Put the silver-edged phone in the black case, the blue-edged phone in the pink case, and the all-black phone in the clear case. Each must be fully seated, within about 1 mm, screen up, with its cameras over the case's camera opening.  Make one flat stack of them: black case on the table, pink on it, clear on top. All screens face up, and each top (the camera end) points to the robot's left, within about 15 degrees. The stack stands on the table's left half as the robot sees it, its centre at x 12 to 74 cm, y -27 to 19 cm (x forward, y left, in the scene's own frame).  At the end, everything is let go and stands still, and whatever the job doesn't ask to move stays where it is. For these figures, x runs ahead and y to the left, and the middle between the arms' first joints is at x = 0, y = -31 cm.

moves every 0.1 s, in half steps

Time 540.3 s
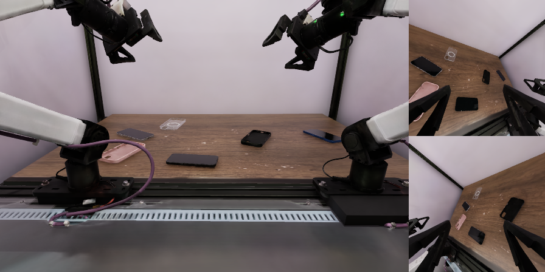C518 R549501427445541573576561523089 L463497421543541581583448482088

R519518515491498497500 L520516510494502502500
R540536527481494493500 L542530520491504505500
R538534526484494495500 L540530519491504505500
R532536521480486492500 L547530527491504505500
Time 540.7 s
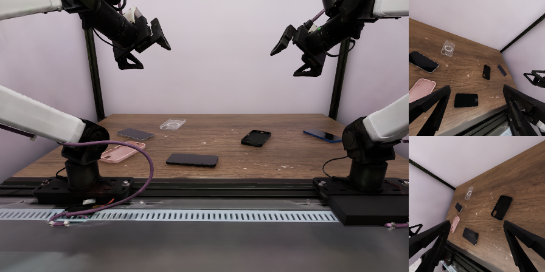C518 R557508433450551570579560512089 L468503423545548575585450482088

R521526514483476493500 L544522532494500502500
R536526522480474492500 L558522536494502502500
R530508520487480494500 L551518528
R523508518489474491500 L552520531497504503500
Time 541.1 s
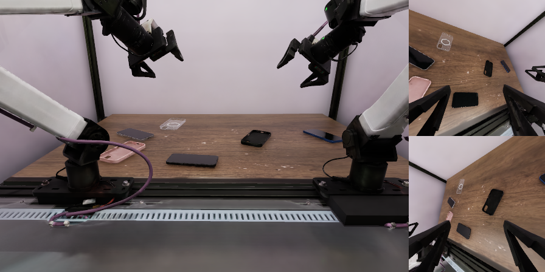C518 R564517438450563560581559506089 L476509427544556570587453484088

R524512515488472489500 L553518533497504503500
R540516527486474488500 L566522535495506504500
R552528536482476485500 L573524537495508504500
R546534531479472481500 L578524540494508506500
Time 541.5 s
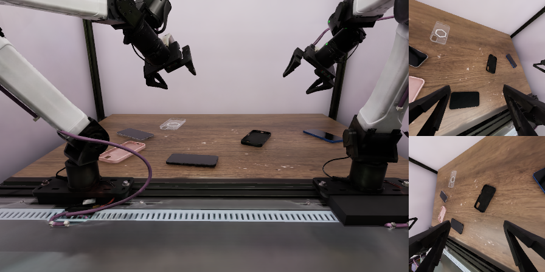C518 R572523444450573548584554505089 L484520431541566562590458485088

R543530530481470481500 L578512540497508503500
R545526530483470480500 L581496541501510502500
R551530528484472478500 L584496544503510501500
R555534526484474476500 L581502543501510504500
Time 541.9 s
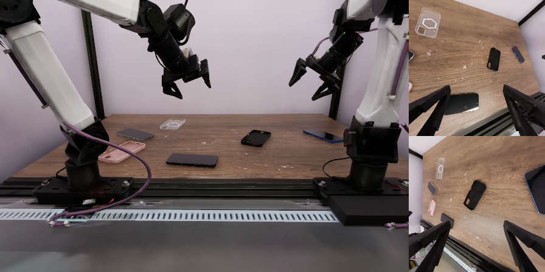C518 R579530450452581533587548509089 L495528436539574555592464484088

R555534528483476472500 L583510543500512506500
R558534530483476472500 L582510541501514508500
R557534528483476472500 L584508540501514508500
R561534527482476470500 L584512540501516510500
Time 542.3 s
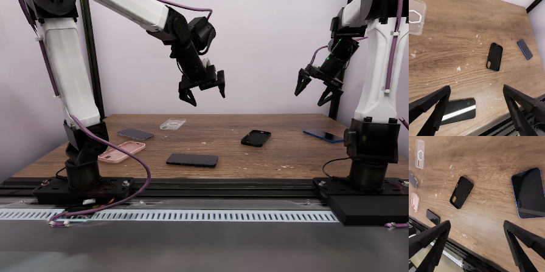C518 R588538457460589521592538514089 L506535441536580549593469482088

R560536525482476470500 L586514539500518513500
R560534525484476469500 L583518536500518515500
R560534523484476469500 L581522535499520517500
R562534524483474468500 L577526530498520520500
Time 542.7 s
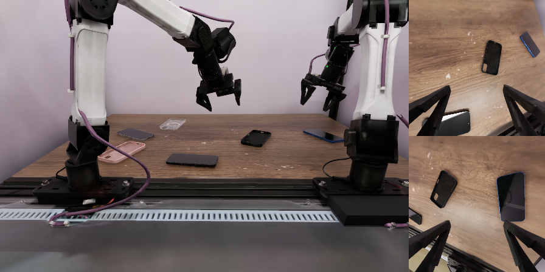C518 R596545463471595511594526521089 L518541448533584544594476476088

R560532525483474468500 L572528529497520522500
R560532525484474469500 L572530527497520524500
R559532521484476469500 L569534526498520526500
R557528520486476469500 L567534525498520526500
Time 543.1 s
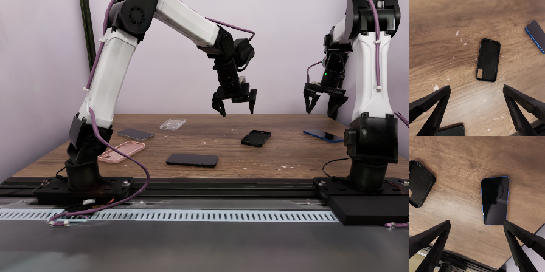C518 R604552468484599503595514529089 L530549454528588539594484469088

R549520514487478473500 L562532522500520525500
R539512509489482478500 L552528519500520525500
R531504505493486483500 L542522514501518523500
R523500501494488487500 L535514510500516521500
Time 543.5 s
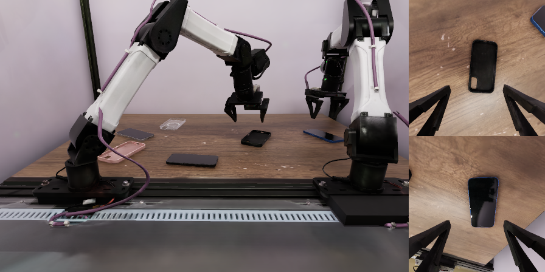C518 R610556471494600498593506536089 L539556458522591536592492463088

R519496500494490489500 L523508505501512516500
R513494500496492493500 L518504503500512515500
R508492499496494495500 L515502500500510515500
R505490496495496497500 L515498501502510512500
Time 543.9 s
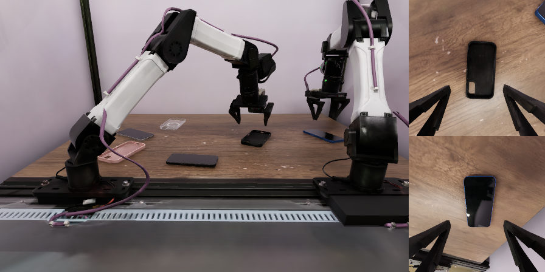C518 R611557471497600498592504538089 L542558460519592535591497460088

R503490497 L515500500502510512500
R503490497 L512500498501508510500
R501490496 L515498500501508510500
R500492494 L512498498503508510500
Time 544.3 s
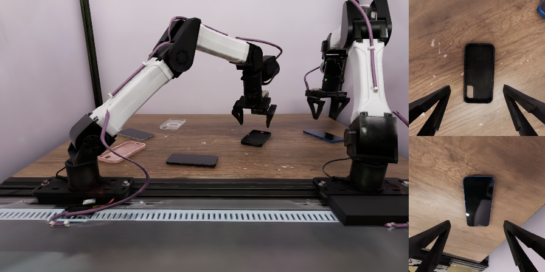C518 R612556472497600497592504539089 L545560461517592534591499458088

R500494494 L507494496502508508500
R500498494 L501494491502506508500
L502488493502506506500
L503486495503504503500
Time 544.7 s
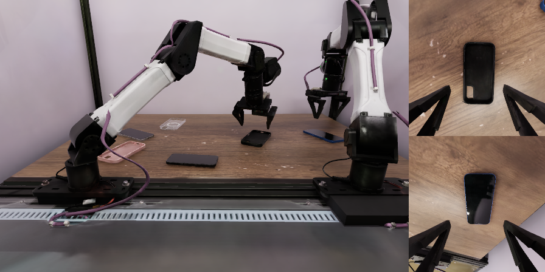C518 R612556471498600495592504539089 L545561461515593534590501457088

L505486496503506503500
L505488496503504503500
L505488496
L503492497
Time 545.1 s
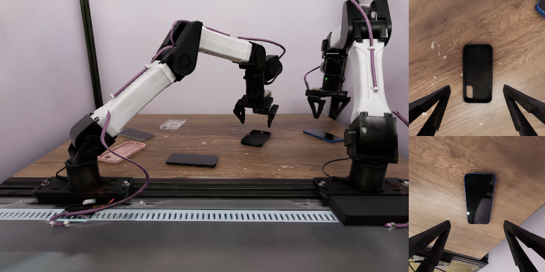C518 R612556471498600495592504539089 L546559461515592535590502456088

hold
hold
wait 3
R499518509 L511516522503500495500
R499536517 L522530543504500492500
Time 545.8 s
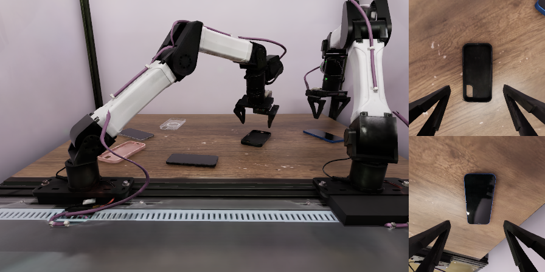C518 R612556471498600495592504539089 L546560460514593535589503455088

R498558520 L527548550503502495500
R498570520 L528556548499502498500
R495554512 L513540534
R493550504 L504518518
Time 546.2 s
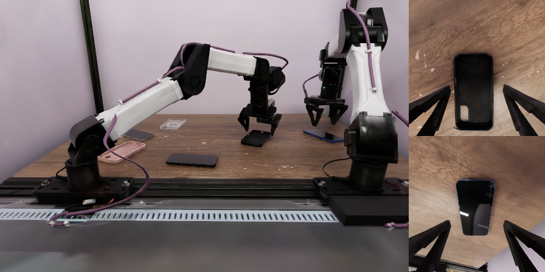C518 R612564474498600496592504539089 L550569467515592536589504454088

R493548498 L495500504
R493538498 L499486503
R492532494 L502486506
R492520494 L502486506
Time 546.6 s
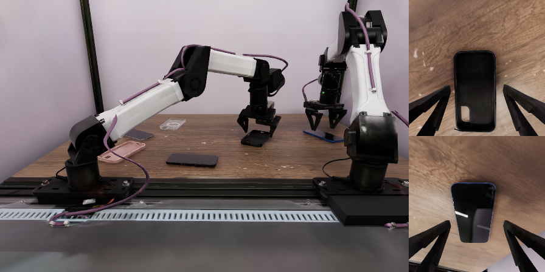C518 R613568475498600497592503539089 L549569466514593535589504454088

R491514492 L502496506
R491512490 L499510504
R491512490 L500514500
R491514490 L500520500
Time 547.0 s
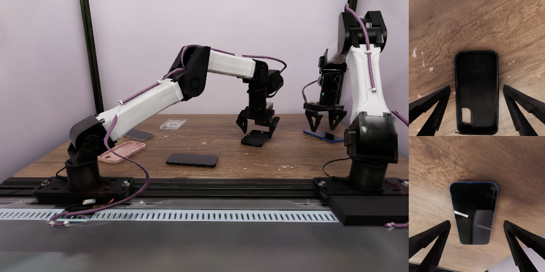C518 R612569474498600496592504539089 L549571467513593534589504454088

R492514496 L504510501
R494516500 L507510502
R494518502 L507502502
R494522502 L505498503
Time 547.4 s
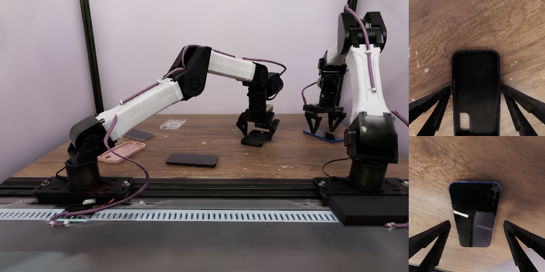C518 R612571474498600496592504539089 L549573467514593535589504454088

R494522500
R496518499
R496510499
R496504501
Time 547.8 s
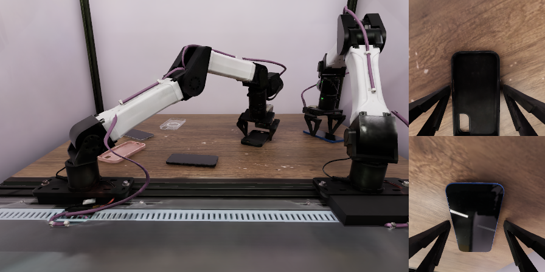C518 R612573474498600496592504539089 L549573467515592535589503454088

R496504499
R496504499
R496502499 L499496498
R496502499
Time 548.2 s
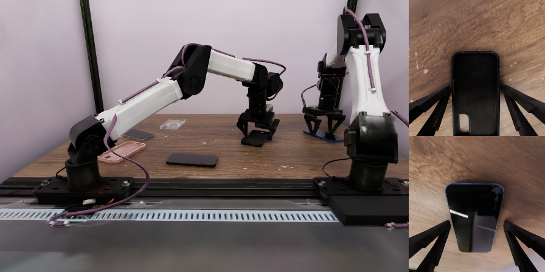C518 R612573474498600496592504539089 L549573467515592535589503454088

R496502499 L499498498
R497502499 L499498498
hold
hold
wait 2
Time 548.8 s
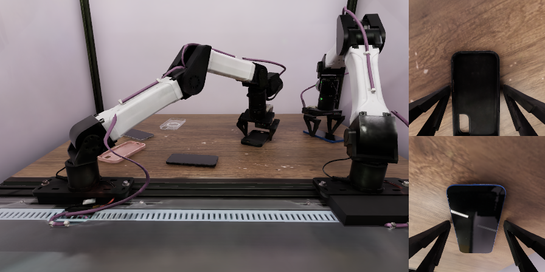C518 R611574474498600496592504539089 L549573467515592535589503454088

L499498498499500503479
L499498498499500503479
L499496498499500503486
L503500503502500499493
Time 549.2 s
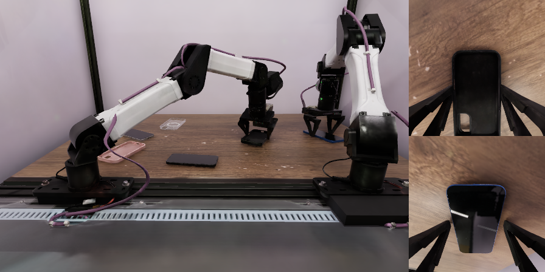C518 R611574474498600496592504539089 L549572466515593534589503454075

L506504504502500499493
L504508505502500499493
L506492504
L503478503
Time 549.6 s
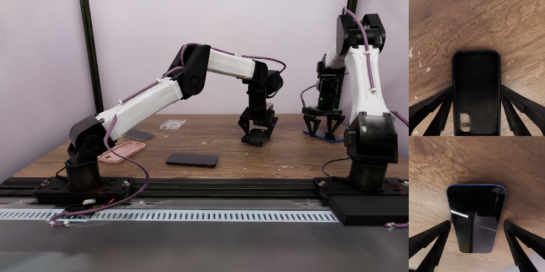C518 R611574474498600496592504539089 L550571467515593534589502454075

L501446502508500493490
L495426497511500488490
L463430491509514489490
L450408495515530482490
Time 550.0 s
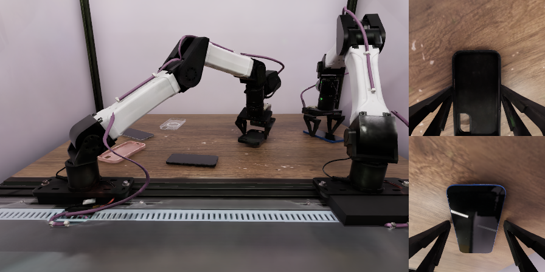C518 R611574474498600496592504539089 L544570463513594532587504452075

L466404507516530478490
L464418514516536478490
L462446512513542481490
L462480493507538489490
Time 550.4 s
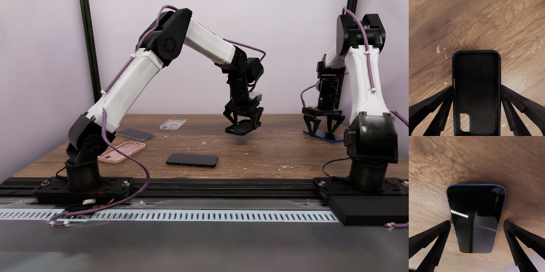C518 R611574474498600496592504539089 L535563464523592532580501439075

L450482489504542492490
L451470493507546489490
L461466490507542489490
L452462488509544489490
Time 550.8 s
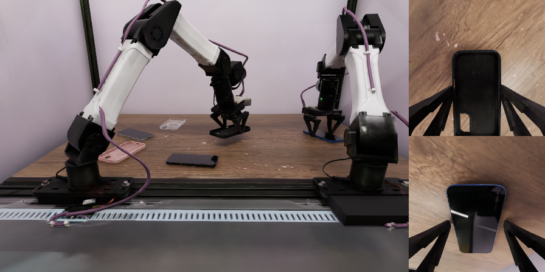C518 R611574474498600496592504539089 L525564462527593525568500427075

L448466489509548489490
L457474483505542490490
L448476483506544492490
L444478482506548492490
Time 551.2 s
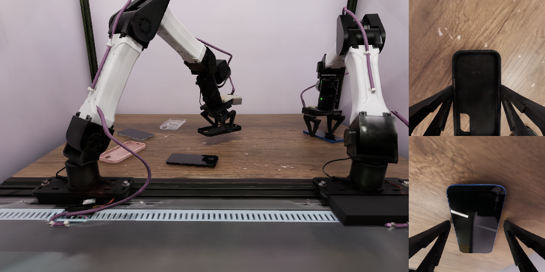C518 R611574474498600496592504539089 L516563461532593521556500417075

L455480477504542492490
L445480478504546492490
L439482473504550492490
L448486469503544495490
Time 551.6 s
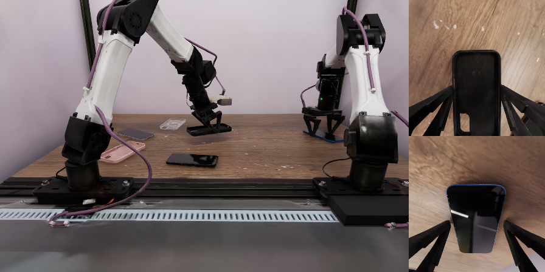C518 R611574474498600496592504539089 L506564459536592515538500407075

L436488466501546496490
L436488464501550496490
L448490462499544496490
L438492459499546496490
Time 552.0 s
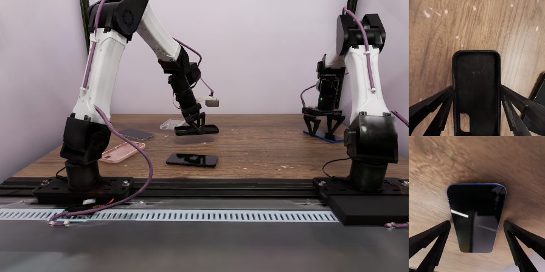C518 R611574474498600495592504539089 L495564458537593509520501402075

L438492459499546496490
L444492457496542495490
L452500461496536495490
L465510463496532495490
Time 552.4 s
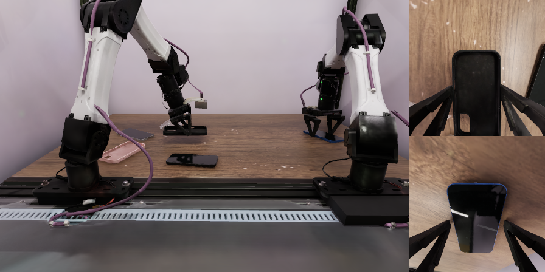C518 R611574473498600495592504539089 L486565456537593503504501400075

L475516462496528495490
L482516464496524493490
L490508470496516493490
L496510474496510493490
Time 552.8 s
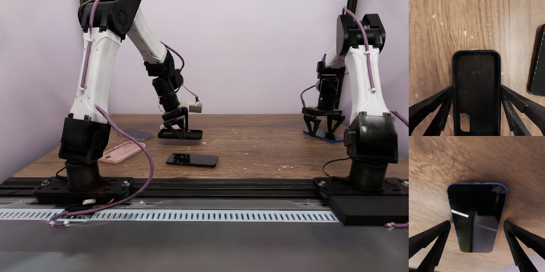C518 R611574473498600495592504539089 L483567454537593500494502400075

L503512476494506494490
L505518477493504492490
L505520482493502492490
L505524482493502492490
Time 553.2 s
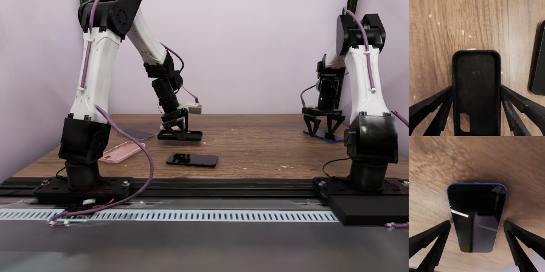C518 R611574473498600495592504539089 L483568454537593500493503400075

L504526480494502494490
L504524480492500494490
L503522478492500494490
L504518480492500494490
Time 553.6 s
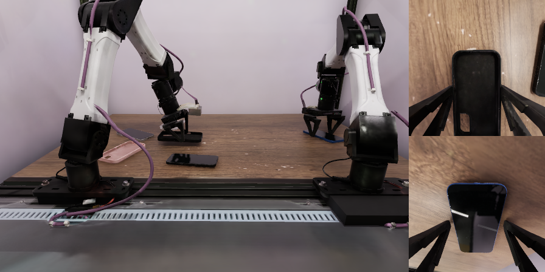C518 R611574473498600495592504539089 L483569454537593501492504400075

L504516480490500495490
L503514478490500495490
L504514480490500495490
L504514480490500495490
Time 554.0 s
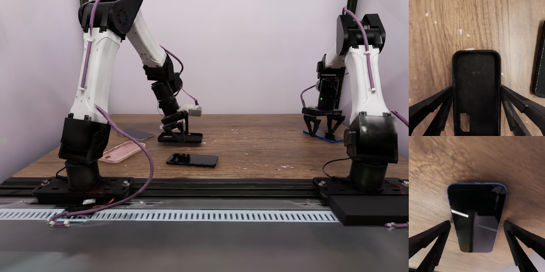C518 R611574473498600495592504539089 L483570453538592499492502400075

L501510485492500496490
L501504491
hold
hold
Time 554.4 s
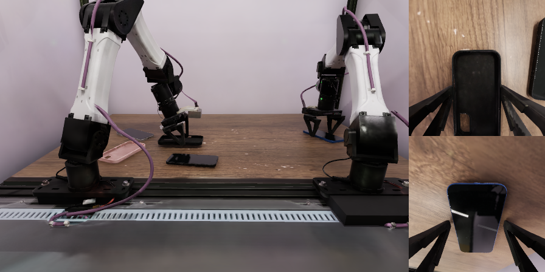C518 R611574473498600495592504539089 L483571451540592496492500400075

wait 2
L498504501
L498508501
L499514503
L501518502502498499490
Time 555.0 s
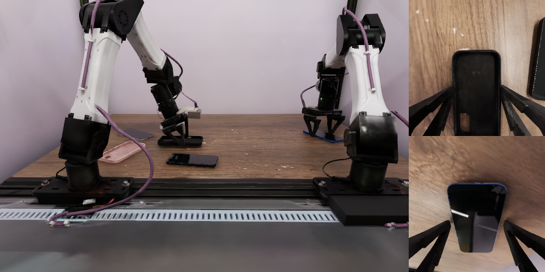C518 R611574473498600495592504539089 L483572451540592496492499400075

L501514504
L501510502
L502504506502500499514
L502504506502500499513
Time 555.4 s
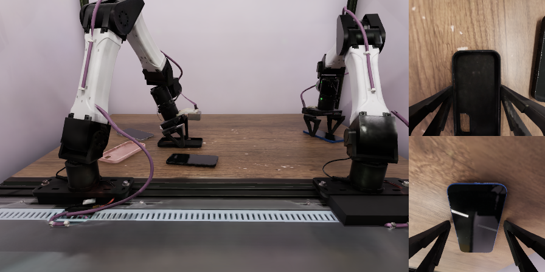C518 R611574473498600495592504539089 L483573451540592497492500400081

L502504506502500499512
L501504504
L501504502
hold
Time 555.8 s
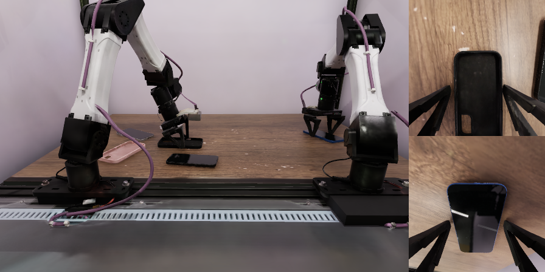C518 R611574473498600495592504539089 L483573451540591497492501400087

L500488500
L498472501
L498446501
L501422502
L487400500503488503500
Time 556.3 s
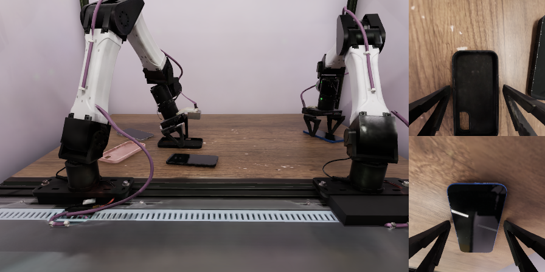C518 R611574473498600495592504539089 L483572450539592495493497400087

L470386493507476508500
L450400482506460513500
L433424475504450520500
L424456466499444523500
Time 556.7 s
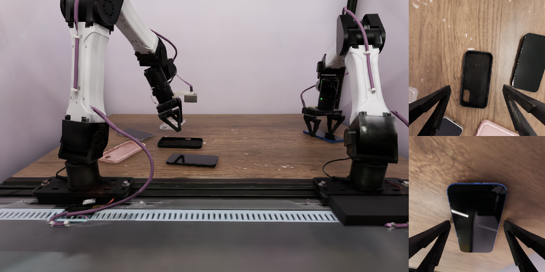C518 R611574473498600495592504539089 L478558449538593504508501400087

L419474463493442525500
L417478466493440525500
L417474472496440527500
L417476470496440527500
